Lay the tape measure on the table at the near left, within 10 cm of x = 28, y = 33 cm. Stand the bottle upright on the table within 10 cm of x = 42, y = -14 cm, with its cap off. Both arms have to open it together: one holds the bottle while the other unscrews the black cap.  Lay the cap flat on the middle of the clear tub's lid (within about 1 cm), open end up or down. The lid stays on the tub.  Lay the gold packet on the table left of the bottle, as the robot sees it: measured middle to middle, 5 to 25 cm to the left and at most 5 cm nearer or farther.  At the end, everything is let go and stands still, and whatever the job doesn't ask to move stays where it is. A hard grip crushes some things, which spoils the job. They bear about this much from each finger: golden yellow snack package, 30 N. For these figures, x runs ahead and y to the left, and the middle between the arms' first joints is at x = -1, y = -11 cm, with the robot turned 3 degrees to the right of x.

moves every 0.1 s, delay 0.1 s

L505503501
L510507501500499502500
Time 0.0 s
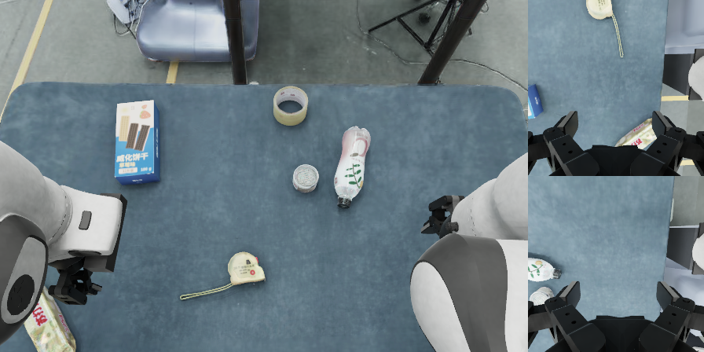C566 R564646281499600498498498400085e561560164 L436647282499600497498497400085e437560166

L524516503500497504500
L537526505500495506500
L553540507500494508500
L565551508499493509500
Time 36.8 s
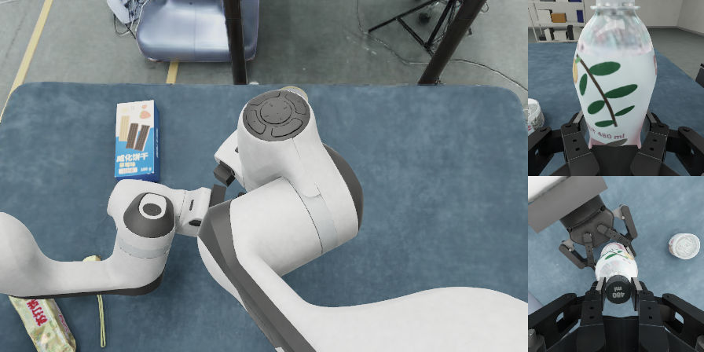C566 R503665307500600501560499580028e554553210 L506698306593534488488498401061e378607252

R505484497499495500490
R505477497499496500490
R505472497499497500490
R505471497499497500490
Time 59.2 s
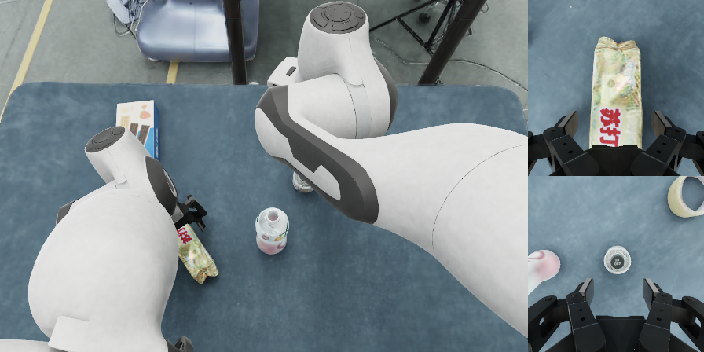C566 R523671345500600499555501584055e554562239 L454709304521594473420501440085e467567238

L500440497
L503426496
L505426495499498498500
L507434494499497497500e379472464
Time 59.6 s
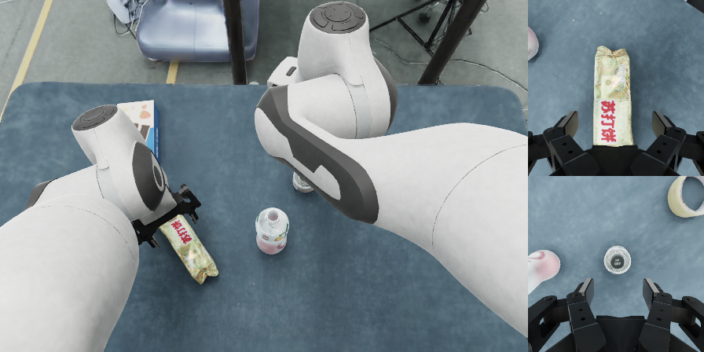C566 R523671345500600499555501584055e554562239 L452693305516595473419497442085e458561229

L509455494499497496500e396484477
L510469494498497494500
L507477495498497495500
L501483499
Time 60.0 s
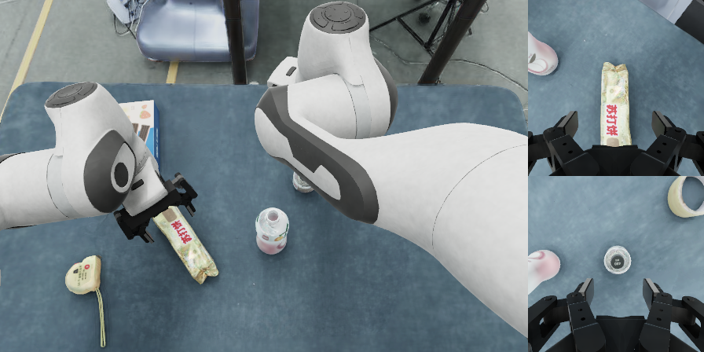C566 R523671345500600499555501584055e553562239 L454680303521594473419501441085e432554221

L497486502500498502500
L495490503500498504500
L494492503500498505500
L493494503499498504500
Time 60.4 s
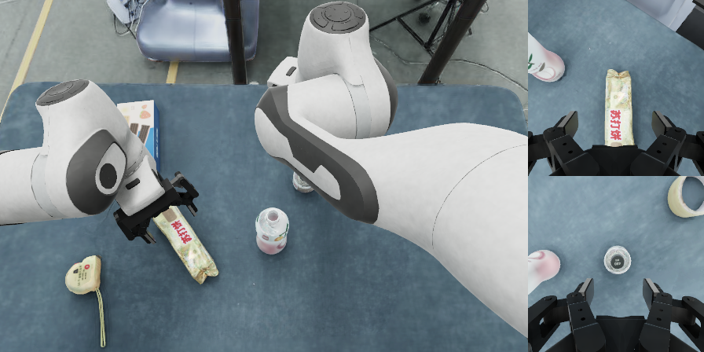C566 R523671345500600499555501584055e553562239 L456677303523593473419503441085e424555219

L493494503499498504500
L492495504500498504500
L492495504500498504500
L493494504500498503500
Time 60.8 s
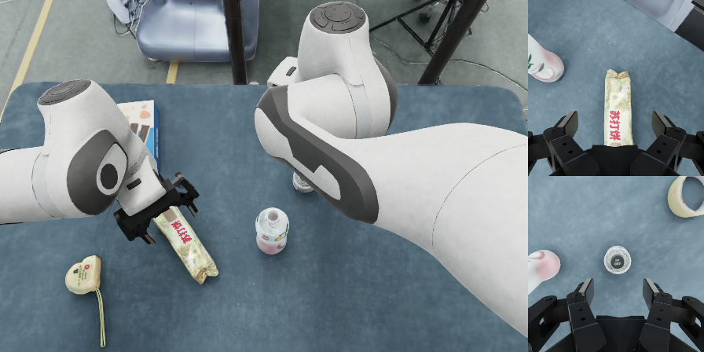C566 R523671345500600499555501584055e553562239 L455677302522594473420502441085e424555219

L495494504
L498495504
L499497503
L500498501
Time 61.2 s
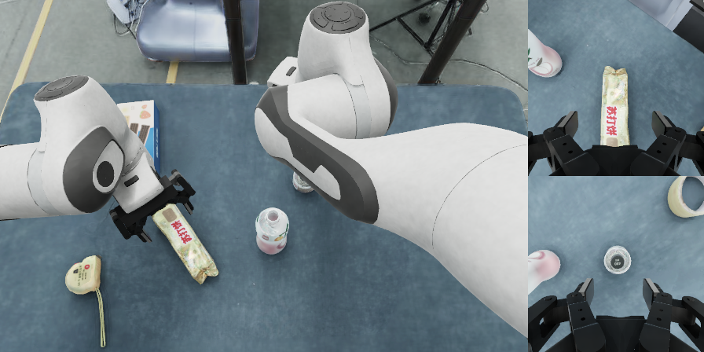C566 R523671345500600499555501584055e553562239 L454676303521594473420500439085e423555219

hold
hold
hold
hold
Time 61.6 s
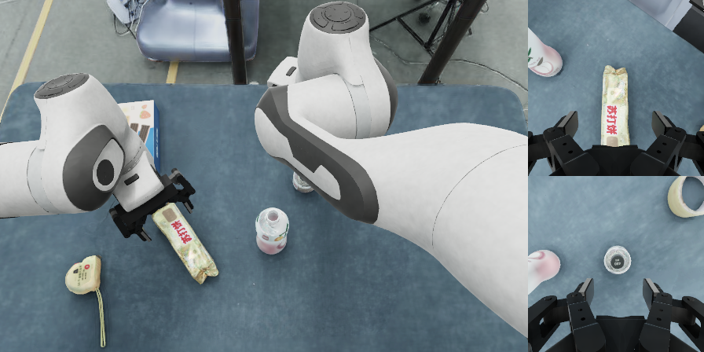C566 R523671345500600499555501584055e553562239 L454675303521594473420500439085e424555219

hold
hold
hold
hold
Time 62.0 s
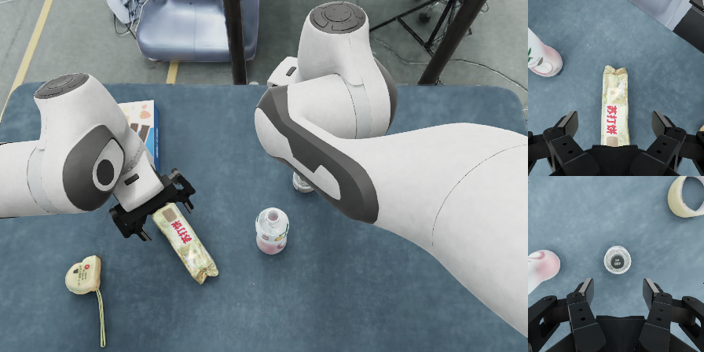C566 R523671345500600499555501584055e553562239 L454675303521594473420500439085e424555219

hold
hold
hold
hold
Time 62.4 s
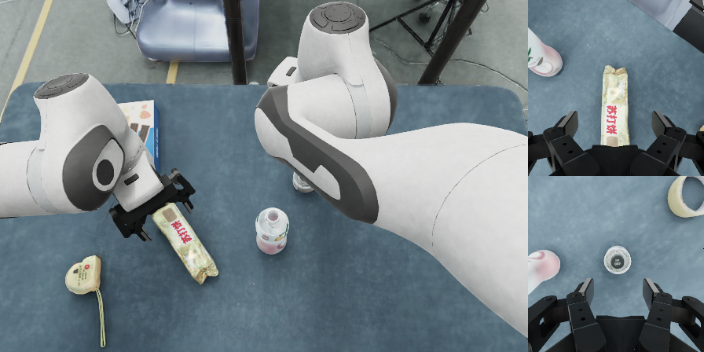C566 R523671345500600499555501584055e553562239 L454675303521594473420500439085e424555219

hold
hold
hold
hold
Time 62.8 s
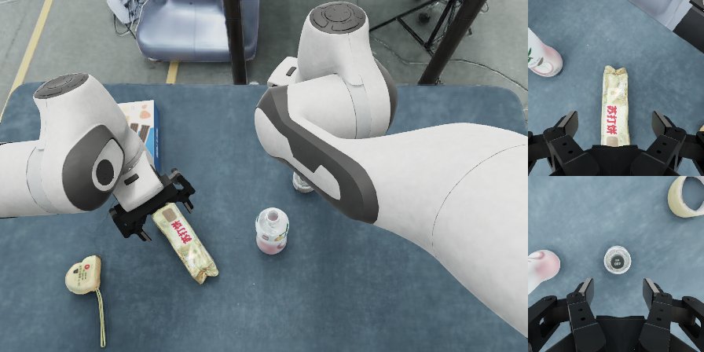C566 R523671345500600499555501584055e553562239 L454675303521594473420500439085e423555219

done
